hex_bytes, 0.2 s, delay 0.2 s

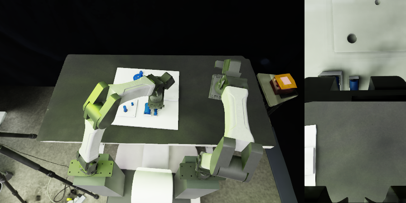R 278 710 453, 11 83 55, 98 0 -21, 29. L 9 849 465, 3 96 27, 100 0 -10, 12. Camera 878, -1 85 52, 100 1 0

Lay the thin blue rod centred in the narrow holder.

8008008008008008009C17F37F47FF80D7F58039F8
